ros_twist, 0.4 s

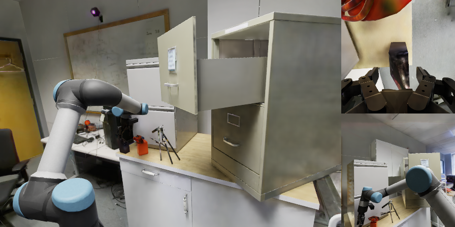R 620 436 138, 1 24 -97, -100 2 0, 66. Camera -245 -558 594, 81 54 -23, 54 -84 -5

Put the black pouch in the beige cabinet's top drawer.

twist: {linear: {x: -0.005, y: 0.015, z: -0.048}, angular: {x: 0.00, y: 0.01, z: 0.01}}
gripper: {position: 0.066}
